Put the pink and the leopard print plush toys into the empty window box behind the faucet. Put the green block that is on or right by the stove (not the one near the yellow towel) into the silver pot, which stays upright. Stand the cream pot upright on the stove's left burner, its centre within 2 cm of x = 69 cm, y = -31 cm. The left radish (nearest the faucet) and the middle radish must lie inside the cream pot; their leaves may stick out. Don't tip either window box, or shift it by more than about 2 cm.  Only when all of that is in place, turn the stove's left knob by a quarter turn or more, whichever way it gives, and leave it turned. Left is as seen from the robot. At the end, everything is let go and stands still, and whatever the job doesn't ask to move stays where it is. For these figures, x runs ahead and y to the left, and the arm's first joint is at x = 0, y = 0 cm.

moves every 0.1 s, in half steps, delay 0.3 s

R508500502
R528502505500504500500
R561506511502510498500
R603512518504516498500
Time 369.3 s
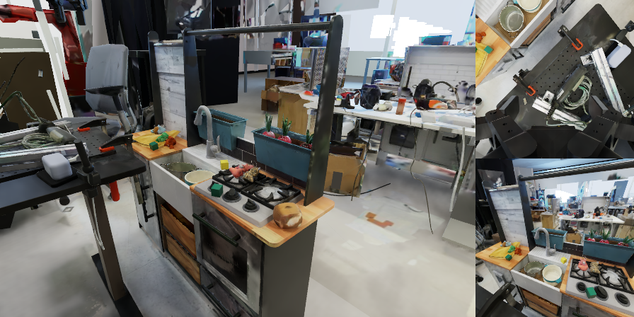C523 R384487461499600499494499400085

R647522522504522498500
R691536526506528496500
R729554526506532496500
R763578523508538496500
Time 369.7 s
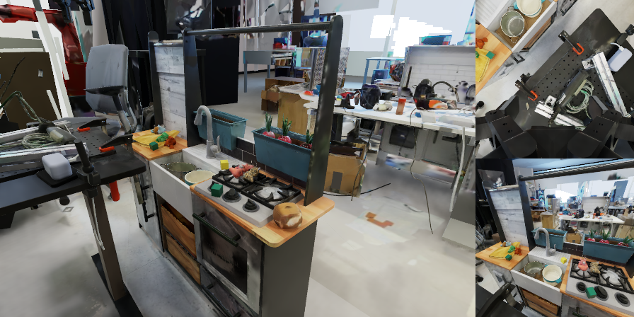C523 R391487463500600499491499400085

R711568517506530496500
R729592510508534496500
R744618502508536496500
R696602500506528496500
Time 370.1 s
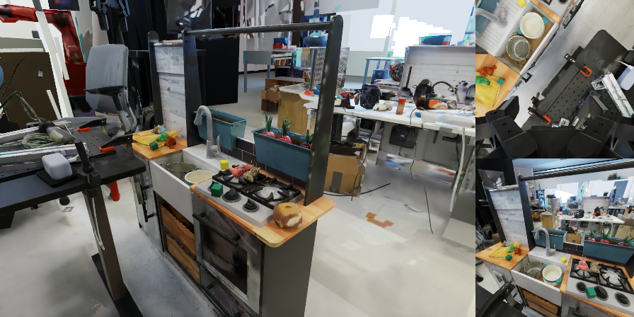C523 R416492466502600502479502402085

R720632493508532496500
R733664482508536496500
R685638484508530498500
R701672473508534496500
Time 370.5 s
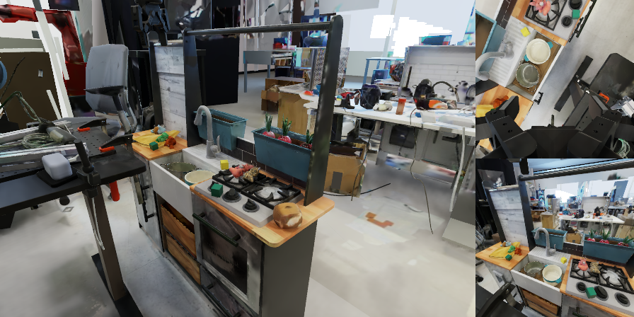C523 R443504467504600504466505406085

R705700465508536496500
R661666469506530498500
R666694461508532498500
R660714453508534498500
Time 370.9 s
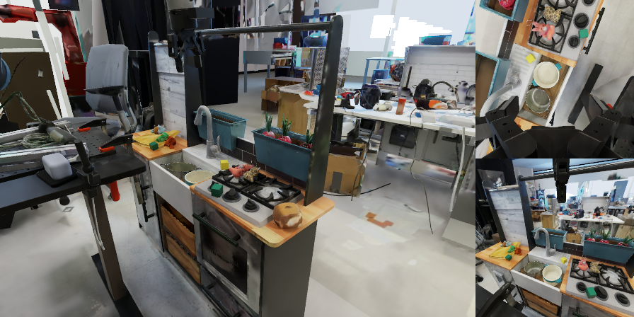C523 R468521465507600507454509412085

R622676461506526498500
R620694455508528498500
R608702451508528498500
R600708450508528498500
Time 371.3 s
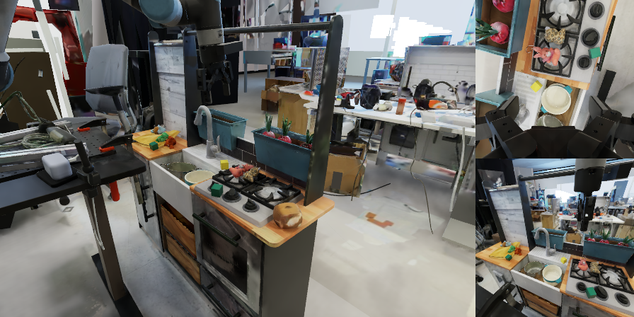C523 R489544461509599508443512419085

R588702450506526498500
R568676455506522498500
R547636466504516498500
R527590477502512500500
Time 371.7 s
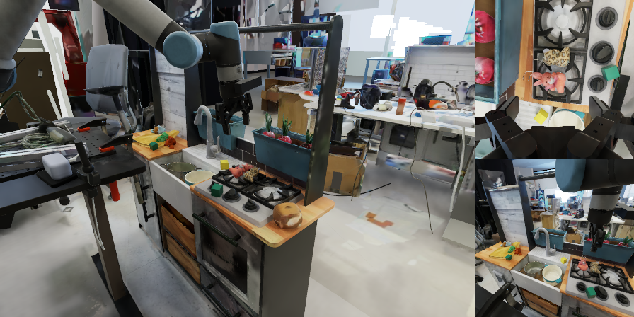C523 R503567456512599510434515427085

R513554485502506500500
R506530492
R502518496
R500512496
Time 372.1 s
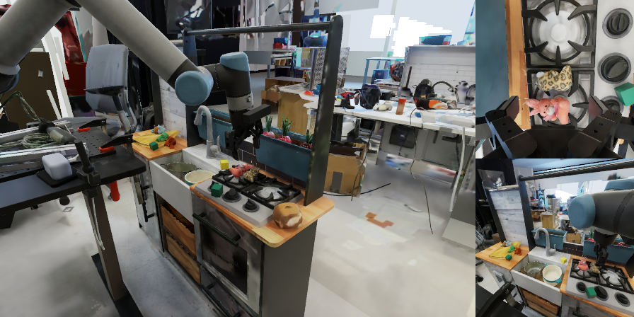C523 R510584452514598511429517432085

R498508498
R498506498
R498504498
hold
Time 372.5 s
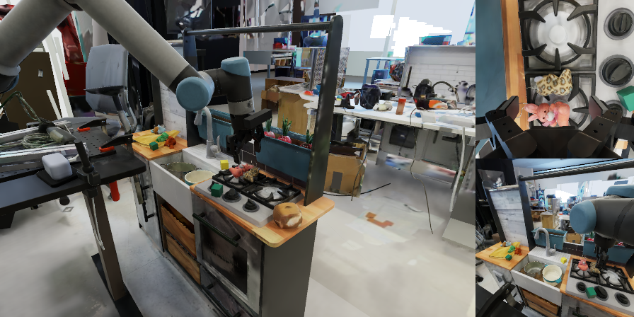C523 R510586451514598511428518433085

hold
hold
hold
R502512502498498502495
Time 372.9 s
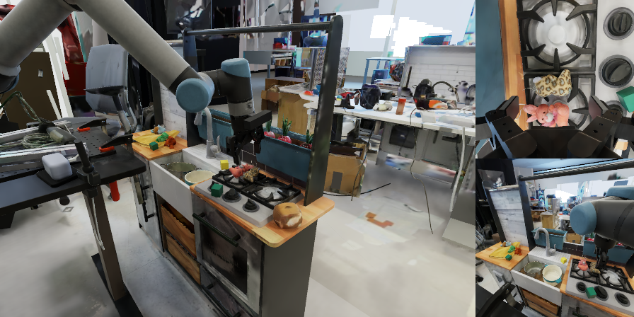C523 R510587451514598511428518433085

R506522504496494502495
R508534506494490504495
R512540509492488504490
R512542511492486506500
R510544512494490504500
R508544510496492504500
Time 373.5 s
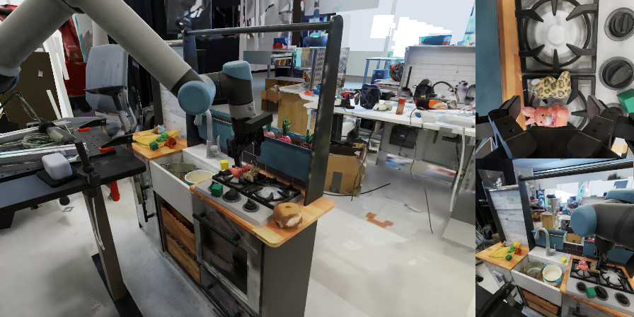C523 R511589451513599510429516431080

R508546510498496502504
R506546508498496500505
R506548508498498500505
R504536508498498500505
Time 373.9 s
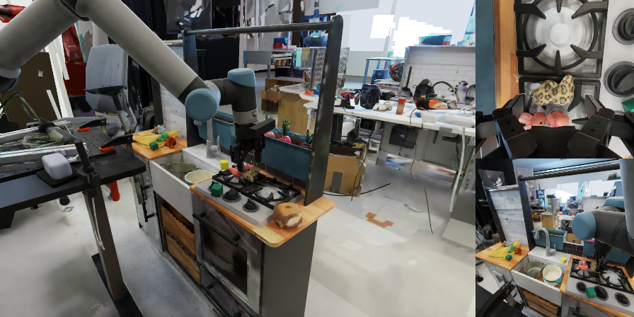C523 R512594451510599509432513428075

R504524506498498500460
R504512506500498500460
R502506506500500500460
R502502506
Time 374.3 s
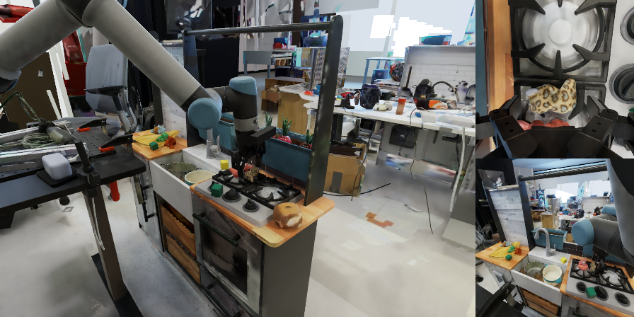C523 R512600452510599508432512427080

R502500504500500500460
R502498504500500500460
R502498504500500500460
R500500502500500500460
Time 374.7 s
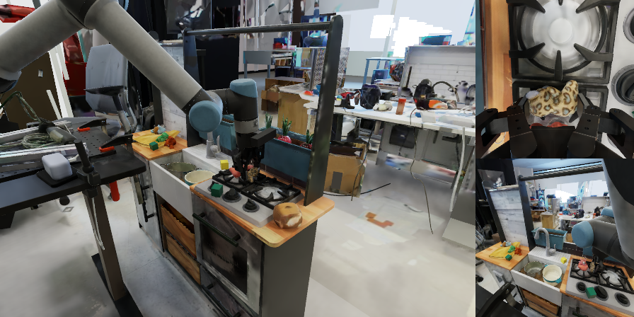C523 R513601452509599508432512427050

R500500502500500500460
hold
hold
hold
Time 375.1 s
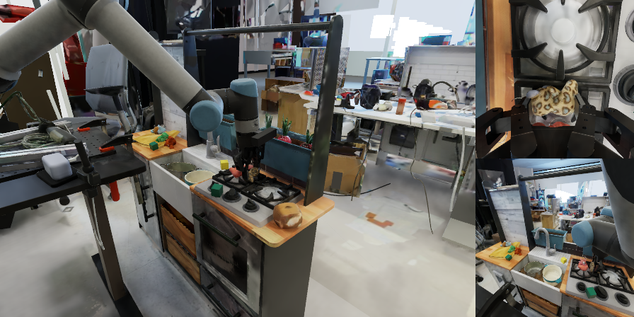C523 R513601452510599508432512427046

hold
R498466496
R496434494
R482394509500492498490
R471364527500482494490
R454352552502472490490
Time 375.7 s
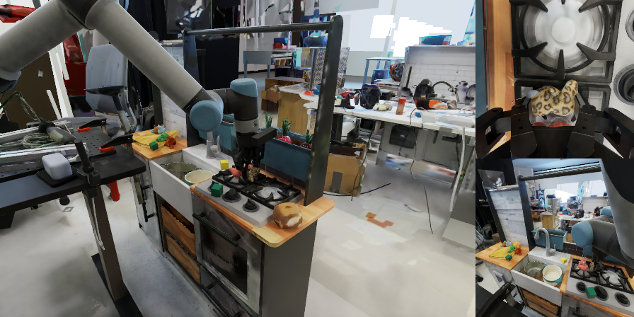C523 R513601453509599508432512427046

R439348575501462488490
R449382564502468490490
R443384574501464488490
R439382581501462488490
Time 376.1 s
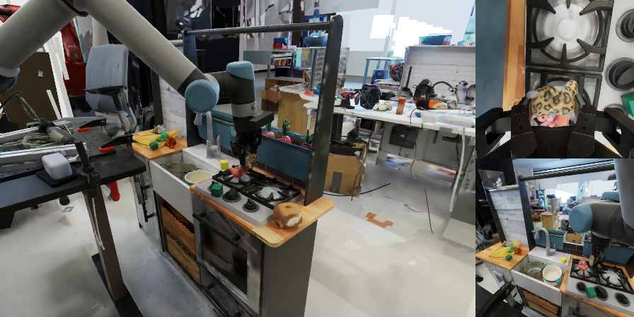C523 R510587455511599509437513423046

R439384581501462488490
R439388581501464488490
R454416560502472490490
R470442539500482494490
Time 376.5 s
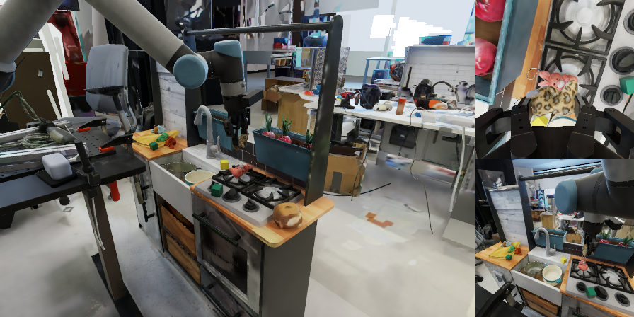C523 R503573464513598511450516415046

R483464523500490496490
R492478510500494498490
R496486504
R496490502
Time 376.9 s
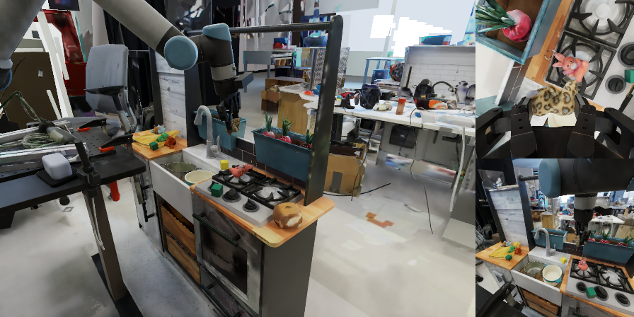C523 R497563472516598513461518410046

R498492500
R498494500
hold
hold
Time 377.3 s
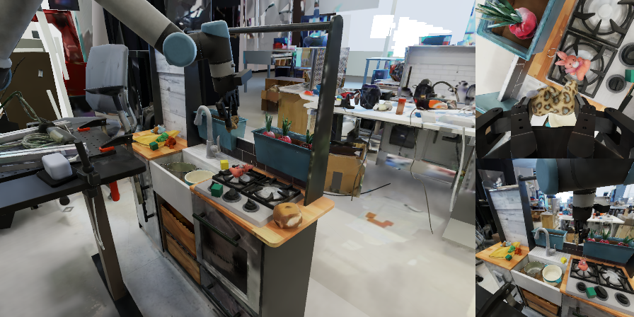C523 R497562473516598513463518409046

hold
hold
R500502510500496498490
R498502538498482494490
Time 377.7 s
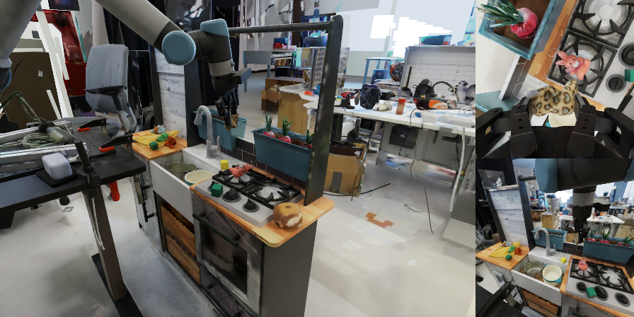C523 R497561473516598513464519409046

R491502582495462486490
R484502635493438478490
R472502683491416472490
R457502722489400466490
R442502747486388461490
R450502696489412468490
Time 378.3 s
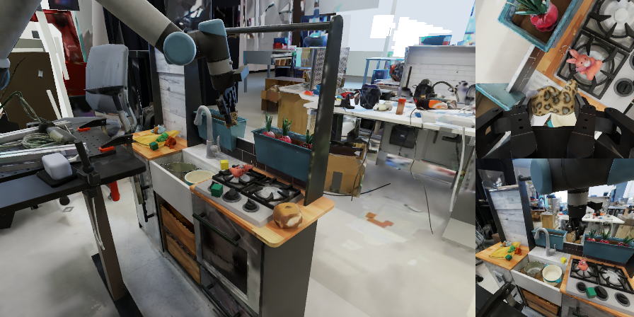C523 R496560481519597515477519404046

R440500701487410467490
R432500697487412467490
R424500695486412465490
R426500679489420466490
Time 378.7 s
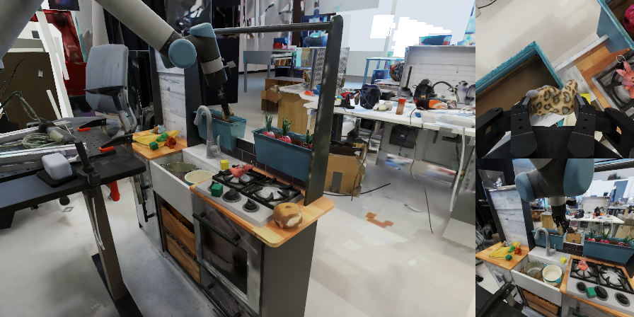C523 R490560508525595519520514403046

R438500643491436474490
R458502596493458482490
R476504557496474490490
R489504530498486494490
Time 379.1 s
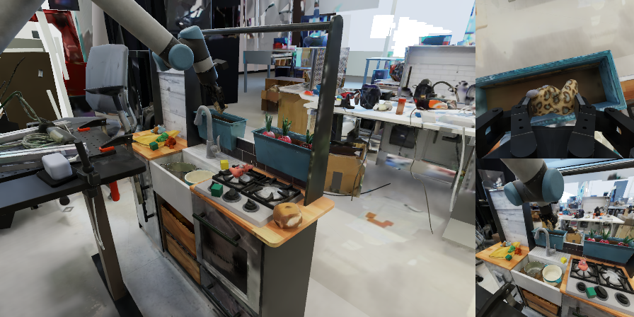C523 R481559530531592525554504416046

R497506514500494498490
R500506506
R502506504
R502506502
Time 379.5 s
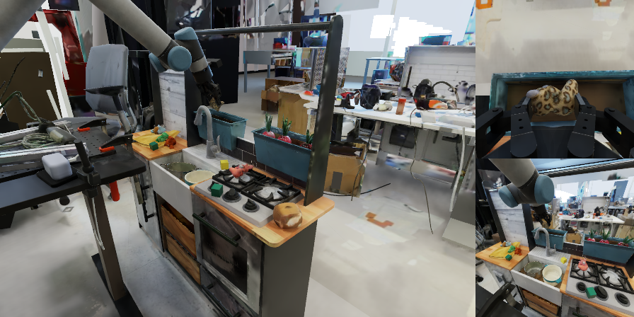C523 R477559539532591527565499424046

R502504502
hold
hold
hold
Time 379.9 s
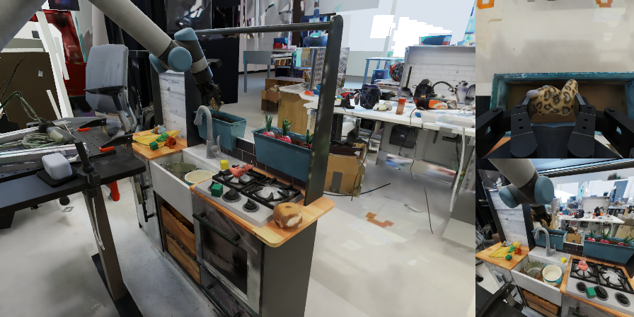C523 R477559540532591528566499425046

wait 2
R500512500496500502490
R500524500494500506490
R500536500490500510490
R500534498490500510490
R498538498490500510490
R498540498491500512490
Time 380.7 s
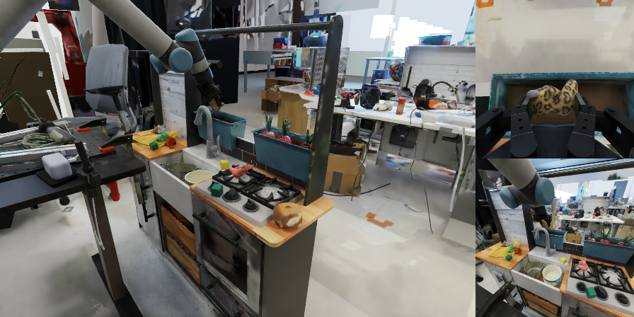C523 R477561540531591527566499425046

R498544498489500512490
R500548498489500514490
R500546498489500512490
R500548500489500512490
